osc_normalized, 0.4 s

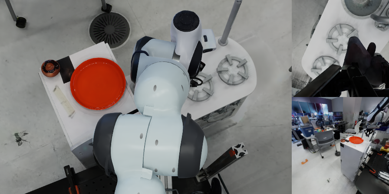R 536 -345 -4, 1 -9 -100, 82 57 -4, 29. Camera 64 -32 1308, 30 -11 -95, -34 -94 0

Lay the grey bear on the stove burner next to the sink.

[0.013, -0.127, -0.350, -0.066, -0.043, -0.003, 1.00]
